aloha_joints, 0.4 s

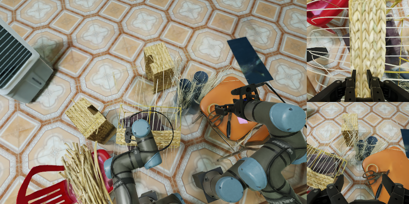R joints -74 -54 -111 -77 82 14, 375 -292 792, 49 -2 -87, -1 -100 2, 87. L joints -87 -79 -125 -68 89 -66, 376 100 532, 0 0 -100, 93 -36 0, 28. Camera 241 98 1487, 33 -11 -94, -32 -95 0
[-1.524, -1.375, -2.176, -1.187, 1.555, -1.159, 0.32, -1.292, -0.946, -1.943, -1.351, 1.438, 0.243, 1.00]

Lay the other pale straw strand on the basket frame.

[-1.375, -1.447, -1.983, -1.310, 1.562, -0.862, 0.32, -1.292, -0.946, -1.943, -1.351, 1.438, 0.243, 1.00]
